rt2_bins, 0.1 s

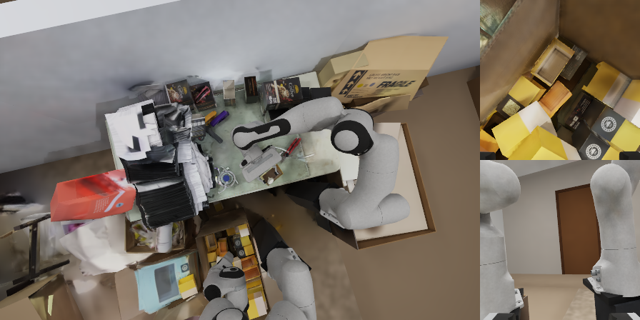R 345 -65 151, -98 20 -1, 20 98 -8, 57. L 213 450 -22, -1 0 -100, 5 -100 0, 74. Camera 448 41 1137, 6 -7 -100, -74 -68 1

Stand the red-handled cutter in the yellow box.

0 128 122 130 118 119 128 65 128 128 128 128 128 128 14
